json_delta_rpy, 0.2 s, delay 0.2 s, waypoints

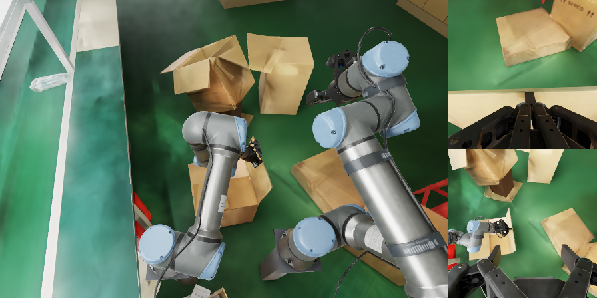R 375 -312 1162, 47 -1 -88, 0 -100 1, 88. L 538 -203 524, 10 -63 -77, -99 -16 1, 1. Camera -176 49 1725, 56 -3 -83, -5 -100 0

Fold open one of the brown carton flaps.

{"left": {"position": {"x": 1.8, "y": 1.9, "z": -2.5}, "rotation": {"roll": 0.0, "pitch": -0.2, "yaw": -0.1}, "grip": 0.00}}
